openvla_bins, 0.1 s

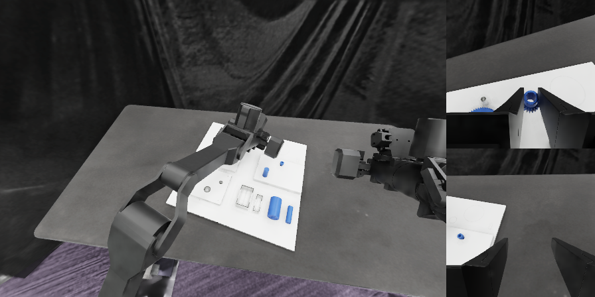R 341 31 467, 13 -16 98, 99 11 -11, 46. L 129 -47 661, 50 -18 85, 82 43 -39, 12. Camera 555, -1 -64 -77

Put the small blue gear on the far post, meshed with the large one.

128 128 128 128 128 128 138 118 121 136 133 131 126 0
